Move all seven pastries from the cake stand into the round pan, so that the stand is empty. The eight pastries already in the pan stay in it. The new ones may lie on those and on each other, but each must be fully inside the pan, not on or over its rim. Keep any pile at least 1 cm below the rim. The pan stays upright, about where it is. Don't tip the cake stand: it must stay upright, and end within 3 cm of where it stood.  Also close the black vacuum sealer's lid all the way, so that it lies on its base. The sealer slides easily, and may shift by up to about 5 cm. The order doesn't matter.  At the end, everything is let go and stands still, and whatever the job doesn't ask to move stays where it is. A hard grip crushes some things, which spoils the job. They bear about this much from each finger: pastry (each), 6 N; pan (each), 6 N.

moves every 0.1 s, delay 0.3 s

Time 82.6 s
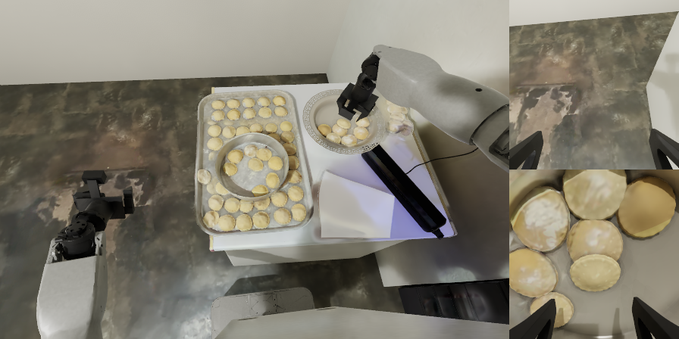C563 R586675392498600497420500559062e625591296 L403669320485560579599513509089e440641172 E494563

R502503500
R500502500
R501502499
R500502500
R501502500
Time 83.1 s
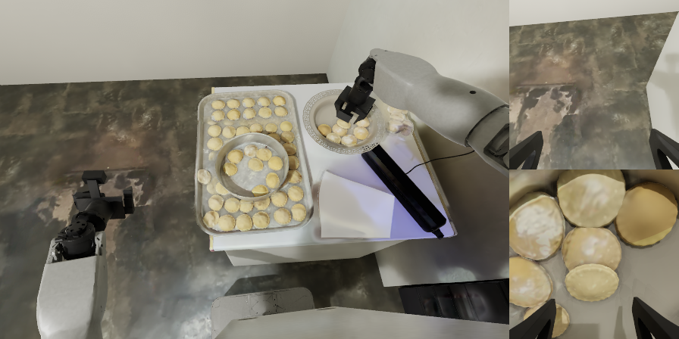C563 R585677392498600497419500559062e624592296 L403669320485560579599513509089e440641172 E494563

R500502500
R500502500
R500502500
R500502500
R500502500
R500502500
R500502500
R500502499
R500502500
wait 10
R500503498
R500505498
R501508498
R501509498
R500507498
R500507499
R500508500
R500509500
R499509499
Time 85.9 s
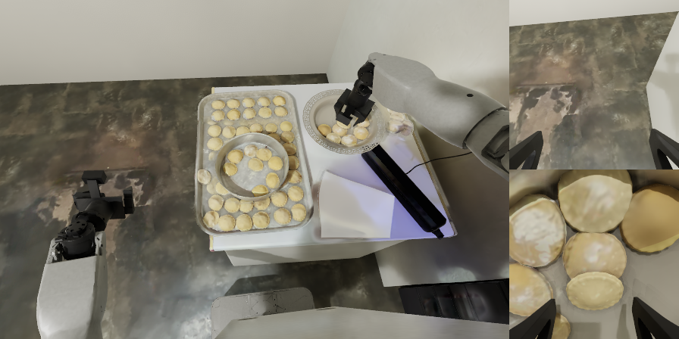C563 R585679391498600497419500559062e623593295 L403669320485560579599513509089e440641172 E494563

R499507499
R500506500
R500505500
R500504500
R500504500
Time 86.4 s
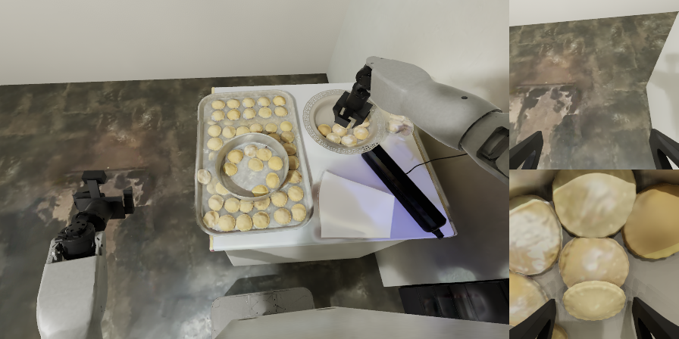C563 R585682391498600497419500559062e622594296 L403669320485560579599513509089e440641172 E494563

R500504500
R500504500
R500504499
R500504499
R500504500
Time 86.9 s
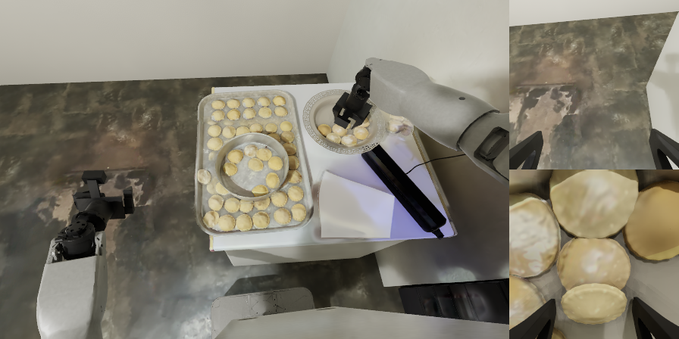C563 R585683391498600497419500559062e622594296 L403669320485560579599513509089e440641172 E494563

R500504500
R500505500
R500500500
hold
hold
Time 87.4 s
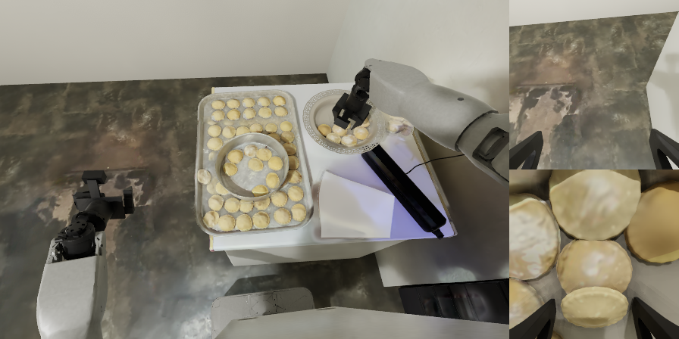C563 R585684391498600497419500559063e621594296 L403669320485560579599513509089e440641172 E494563

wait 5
R500502500500500500495
R500502500500500500495
R500502500500500500495
R500502500500500500495
R500501500500500500495
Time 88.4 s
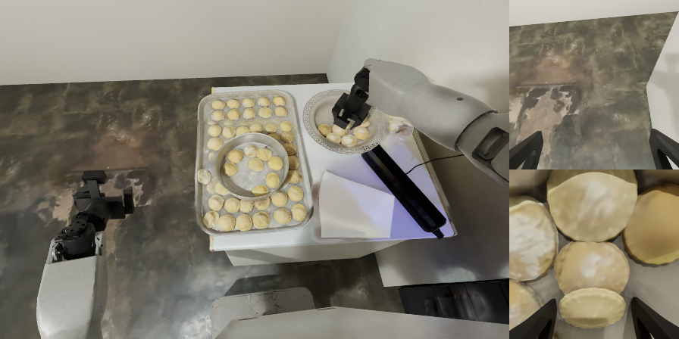C563 R584684391498600497419500559061e621595296 L403669320485560579599513509089e440641172 E494563

R501502500500500500495
R500502500500500500495
R500502500500500500495
R500502500500500500495
R500502500500500500495
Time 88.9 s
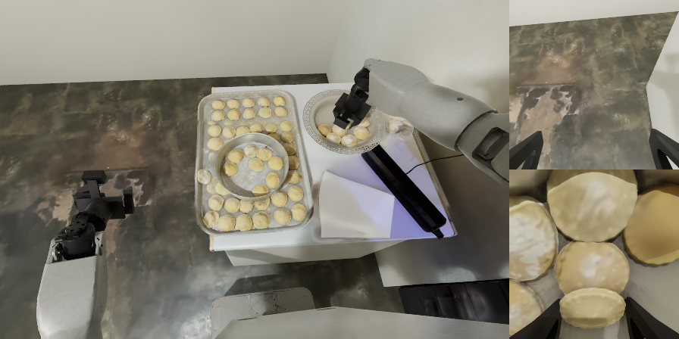C563 R584684391498600497419500559051e621595296 L403669320485560579599513509089e440641172 E494563

R500501500500500500495
R500501500500500500495
R500502500500500500495
R500497500500500500509
R500494500
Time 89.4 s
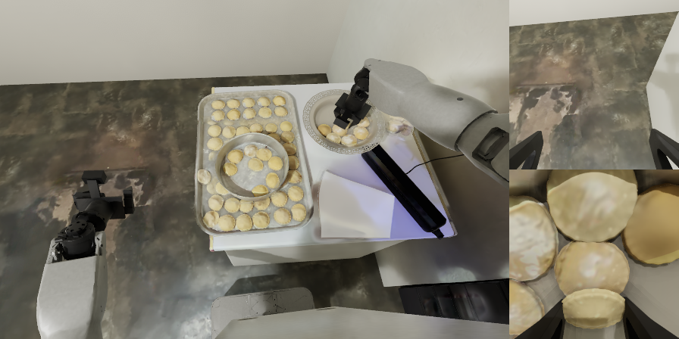C563 R584684391498600497419500559046e621594296 L403669320485560579599513509089e440641172 E494563

R500489500
R502486501
R502484501
R502481504
R501487504
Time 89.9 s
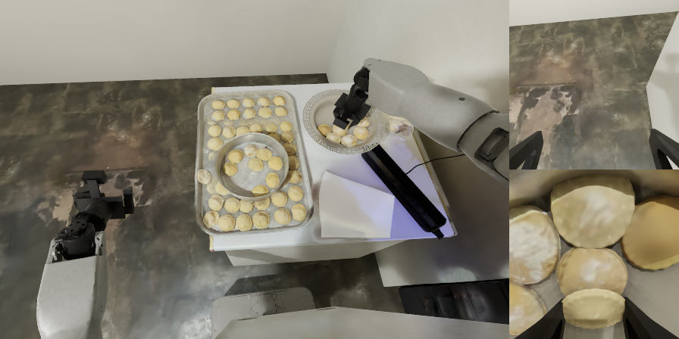C563 R584683390498600496419500558046e622594296 L403669320485560579599513509089e440641172 E494563

R501494503
hold
hold
hold
hold
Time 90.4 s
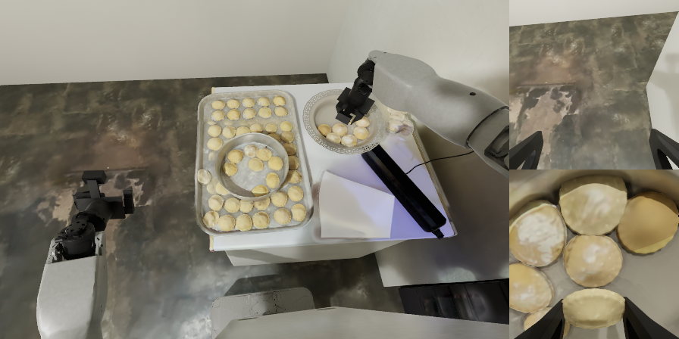C563 R584677390498600497419500558046e624592295 L403669320485560579599513509089e440641172 E494563

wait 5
R499495500
R497489499
R487483494
R479480490
R463486481500501501500
R452494475499503501500
R441500468499504502500
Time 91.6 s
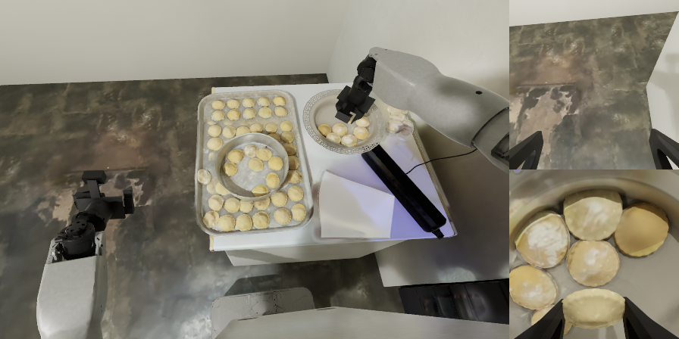C563 R582673388498600496419501559046e626591295 L403669320485560579599513509089e440641172 E494563

R433505463498504502500
R430507460497505502500
R429506460497505502500
R430504461498505503500
R431504461498506503500e475523500
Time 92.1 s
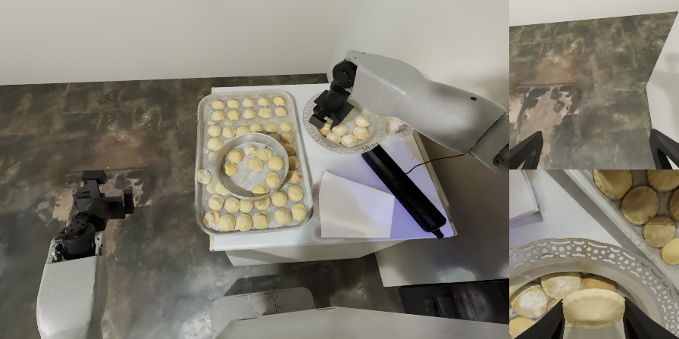C563 R558668376497600496425500566046e626593294 L403669320485560579599513509089e440641172 E494563

R432505461498506503500e472523500
R431506460498506502500
R432506461498505502500
R433506463498505503500
R440513467499504503500
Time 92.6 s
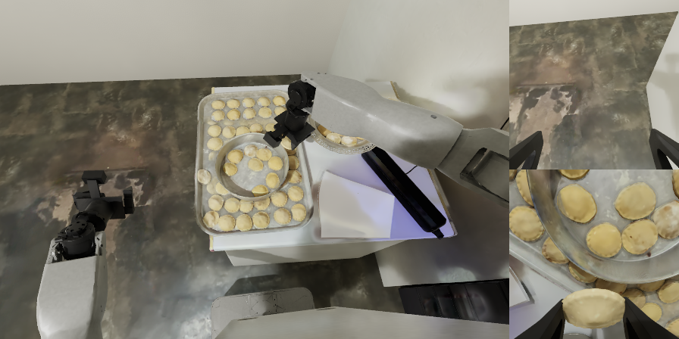C563 R527669357493599493435501576046e615602294 L403669320485560579599513509089e440641172 E494563

R447520469499503502500
R461529476
R470534482499502501500
R484540491
R494544495
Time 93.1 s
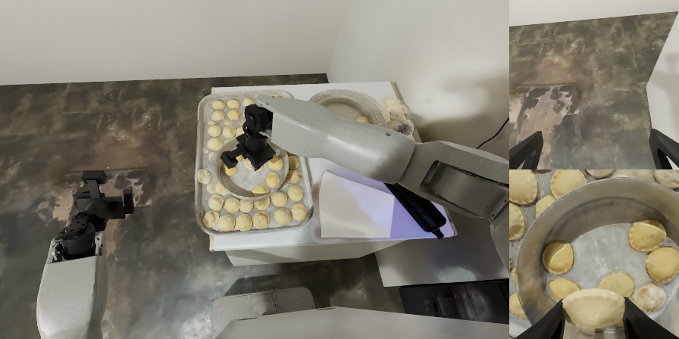C563 R500674342489599491441500581046e601610294 L403669320485560579599513509089e440641172 E494563

R499542497
R499536497
R499526498
R496519498
R496511499
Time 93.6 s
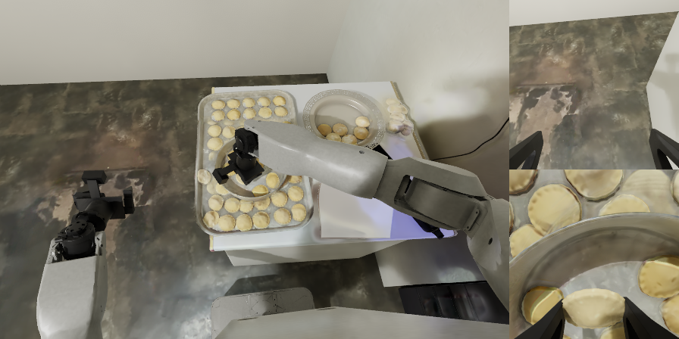C563 R495692339488599491443501582046e593617290 L403669320485560579599513509089e440641172 E494563

R497507500
R498504500
R498503500
R498503499
R498503499
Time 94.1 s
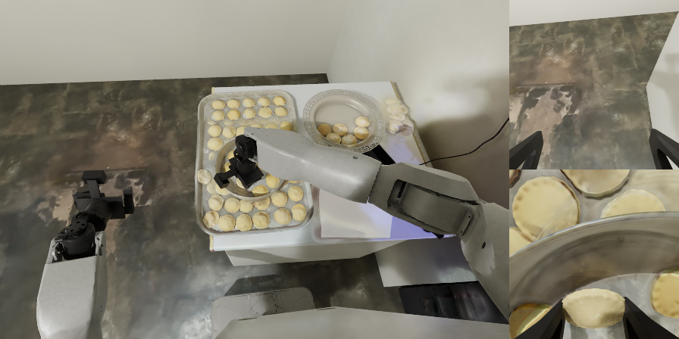C563 R494698338488599491443501582046e591619288 L403669320485560579599513509089e440641172 E494563

R498503499
R499503499
R500502500
hold
hold
hold
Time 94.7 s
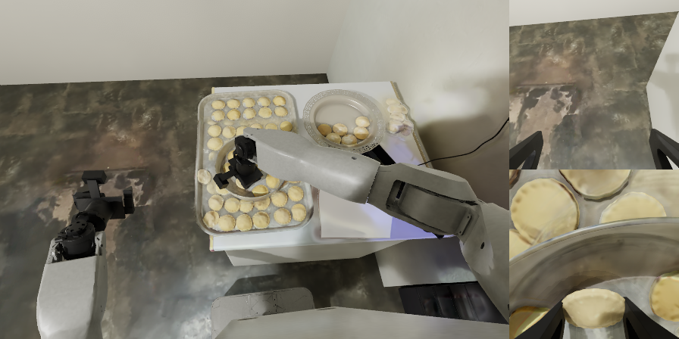C563 R494698338488599491443501582046e591619288 L403669320485560579599513509089e440641172 E494563

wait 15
R500502500500500500514
R500502500500500500511
R500502500500500500506
hold
hold
hold
R500495499
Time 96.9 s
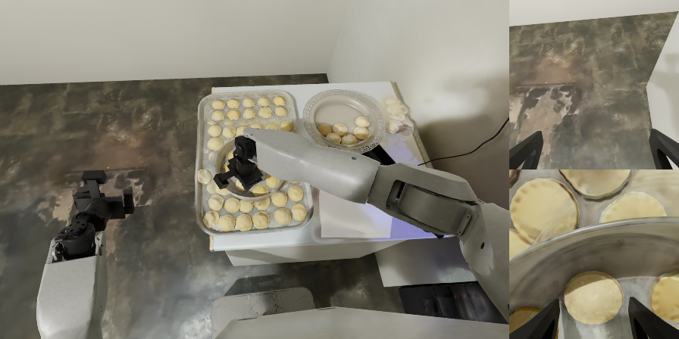C563 R494698338488599491443500582056e591619288 L403669320485560579599513509089e440641172 E494563

R500488500
R499472500
R500461501
R504453507501505500500
R507452510501508501500
R518461513500510501500
R528470517499511500500
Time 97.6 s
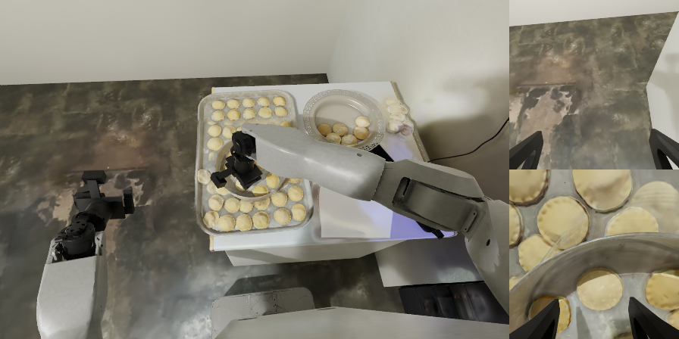C563 R493688336488599490443501582056e594617290 L403669320485560579599513509089e440641172 E494563

R544480527499515500500
R554486533500518500500
R563494537500521500500
R566501538499523500500
R567507536498524500500
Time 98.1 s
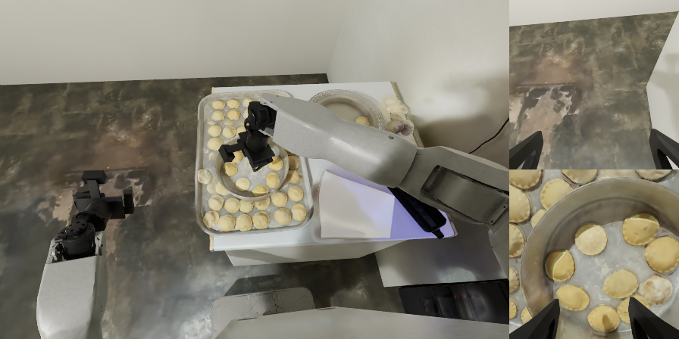C563 R501671343485599492457501590056e602612292 L403669320485560579599513509089e440641172 E494563

R567508536499524500500
R565507535499522500500
R564505535499521501500e515504488
R560505533499518501500e510504491
R554508528499514501500
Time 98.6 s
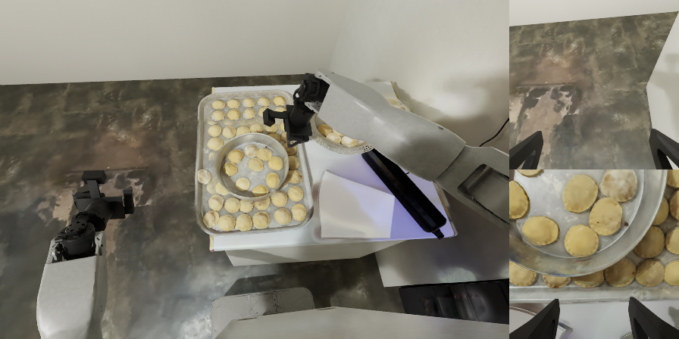C563 R534668366481598499498500600056e617609287 L403669320485560579599513509089e440641172 E494563

R544513522499509500500
R538514521499506500500
R527517516
R518521511
R505520505
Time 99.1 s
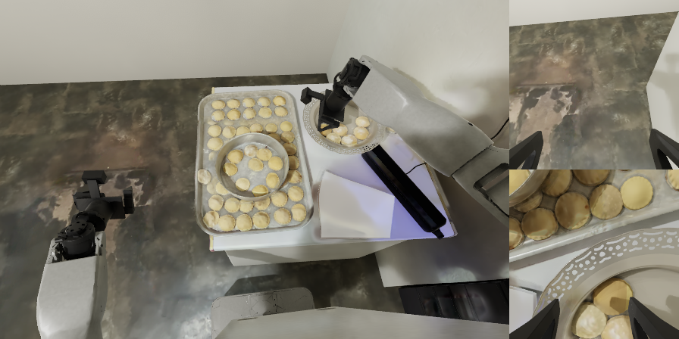C563 R561670381481598504523501597056e622608284 L403669320485560579599513509089e440641172 E494563

R496518500
R494512499
R496508498
R499505498
R499503499
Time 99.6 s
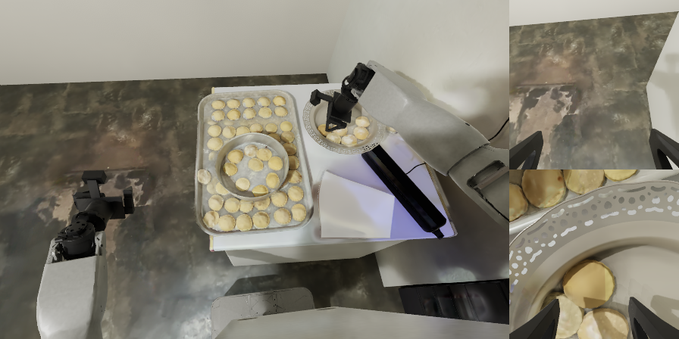C563 R568678386481598504525500597056e620609285 L403669320485560579599513509089e440641172 E494563

R499502499
R499502499
R499502499
R499502500
R499502500
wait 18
R501503500
R502504500
R502507500
R501509500
R500510499
R500509499
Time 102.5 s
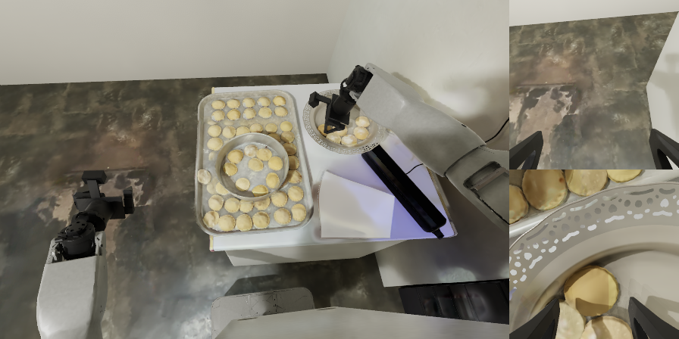C563 R567679385481598504525501597056e620610285 L403669320485560579599513509089e440641172 E494563

R500508499
R500507499
R500506499
R500506499
R500506499
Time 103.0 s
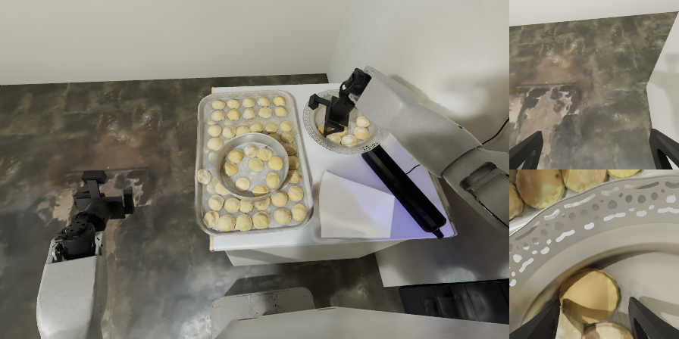C563 R568682386481598504525501597056e618610285 L403669320485560579599513509089e440641172 E494563

R500505499
R500505499
R500505499
R501506499
R501506499
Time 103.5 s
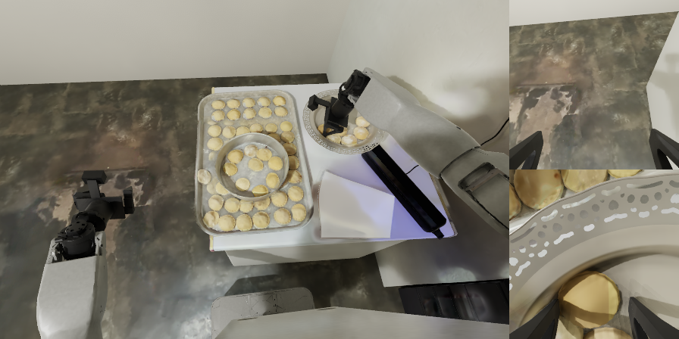C563 R567683386481598504525501597056e618611285 L403669320485560579599513509089e440641172 E494563

R501506499
R501506499
R501506499
R501506499
R500500500
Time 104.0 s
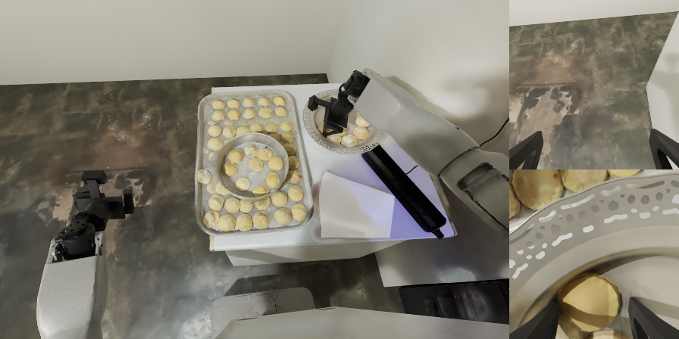C563 R567684386480598504525501597056e618611285 L403669320485560579599513509089e440641172 E494563

hold
hold
hold
R501502500
R501503500
R501504500
R501504500
R500503500
R500503500
R500503500
R500503500
R500503500
R500503500
R500502500
R500502500
R500502500
R500502500
R500502500
R500502500
R500502500
R500501500498500501500
R500501500495499502500
R500501500496499501500
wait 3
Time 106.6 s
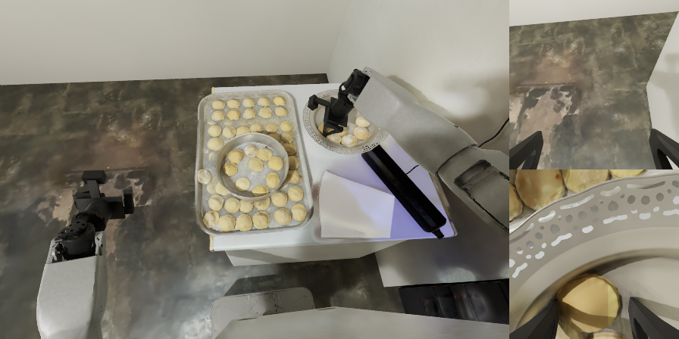C563 R567684386479598501524504597056e616611286 L403669320485560579599513509089e440641172 E494563

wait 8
R500501500500500500495
R500501500500500500495
R500501501500500500495
R500501501500500500495
R500501501500500500495
R500502500500500500495
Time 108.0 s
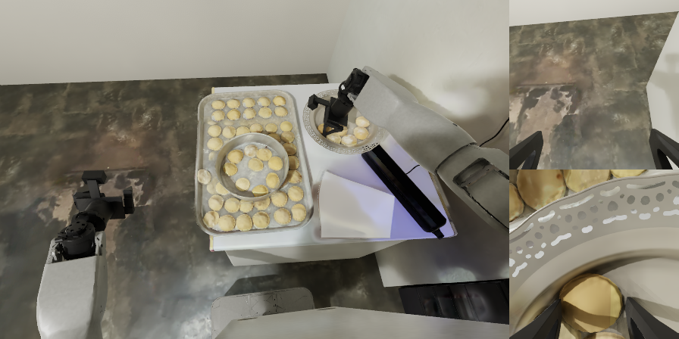C563 R567684386479598500524505597051e616610286 L403669320485560579599513509089e440641172 E494563

R500502500500500500495
R500501500500500500495
R500501500500500500495
R500501500500500500495
R500497500500500500509
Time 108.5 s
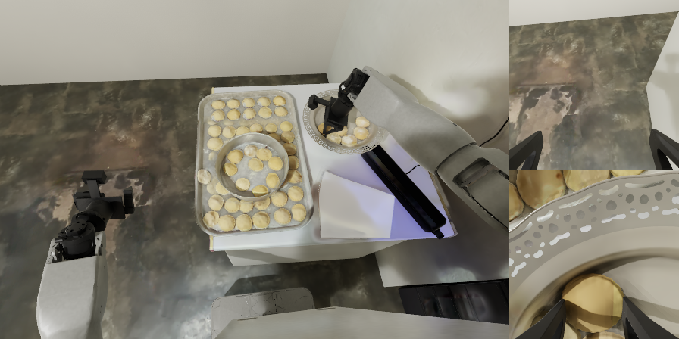C563 R567684386479598500524505597045e616610286 L403669320485560579599513509089e440641172 E494563

R500494500
R500489500
R500486501
R501483501
R501482503
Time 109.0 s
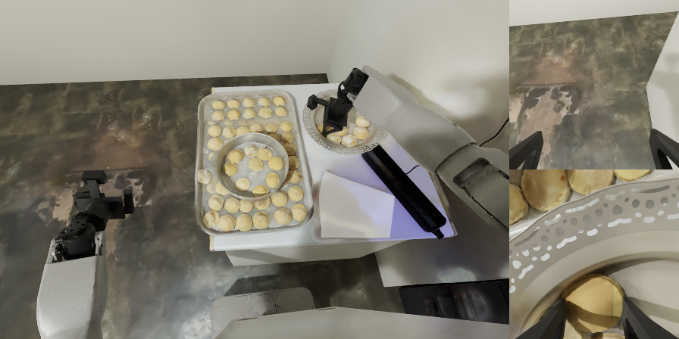C563 R567683385479598499524506597045e616610286 L403669320485560579599513509089e440641172 E494563

R501488503
R502494503
R502499502
hold
hold
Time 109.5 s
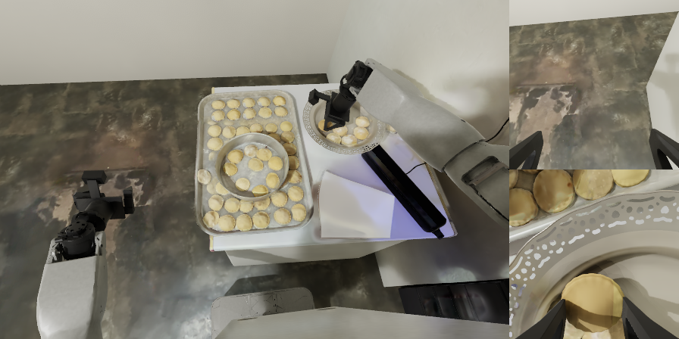C563 R566677385479598499523506597045e618608287 L403669320485560579599513509089e440641172 E494563

hold
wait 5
R498495499
R497489498
R488484493500498500500
R481482489501496500500
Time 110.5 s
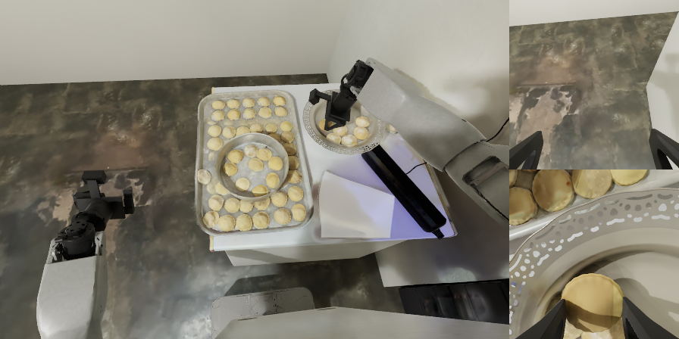C563 R567677385479598499523506597045e619608287 L403669320485560579599513509089e440641172 E494563

R466487480501490500500
R456495472500484499500
R446501466500478498500
R438501464501474499500
R433499463501471500500
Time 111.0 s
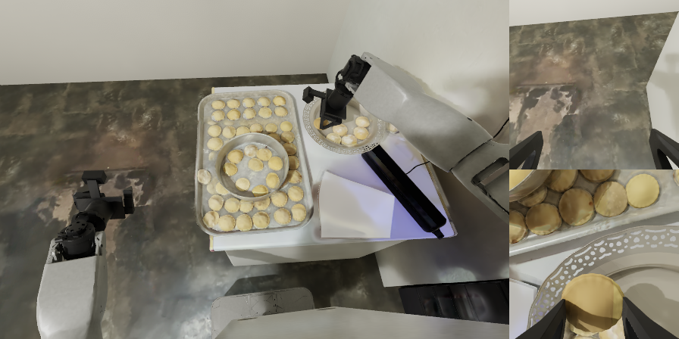C563 R560670381479598499518505598045e621607286 L403669320485560579599513509089e440641172 E494563

R434498464501470500500
R438500466502472500500
R440502468502473500500
R447508471501476500500
R452513474501480500500
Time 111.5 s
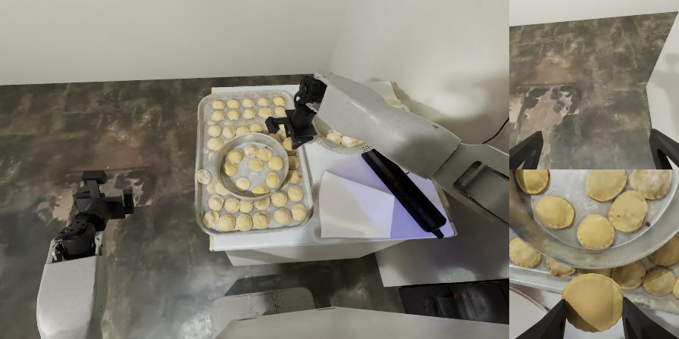C563 R534671362485598490475506597045e615608288 L403669320485560579599513509089e440641172 E494563

R463520480501484500500
R471526484501486500500
R483534492501490500500
R490538495500492500500e485508499
R497539497499496500500e488508498
